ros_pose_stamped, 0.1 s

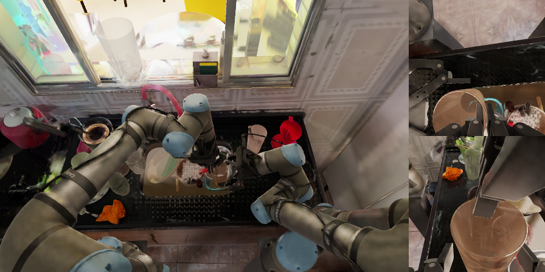R 283 -79 289, 9 78 -62, 99 -11 1, 80. L 285 -45 335, -26 -13 -96, 10 98 -16, 7. Camera -115 -31 1179, 55 1 -84, -2 -100 -2
right_pose: {position: {x: 0.2830, y: -0.0789, z: 0.2888}, orientation: {x: -0.667, y: -0.602, z: -0.327, w: 0.291}}
right_gripper: {position: 0.0804}
left_pose: {position: {x: 0.2851, y: -0.0453, z: 0.3354}, orientation: {x: -0.058, y: -0.987, z: 0.071, w: 0.128}}
left_gripper: {position: 0.0071}

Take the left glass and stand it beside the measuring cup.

right_pose: {position: {x: 0.2828, y: -0.0782, z: 0.2865}, orientation: {x: -0.668, y: -0.602, z: -0.328, w: 0.291}}
right_gripper: {position: 0.0756}
left_pose: {position: {x: 0.2853, y: -0.0455, z: 0.3357}, orientation: {x: -0.058, y: -0.988, z: 0.071, w: 0.128}}
left_gripper: {position: 0.0004}
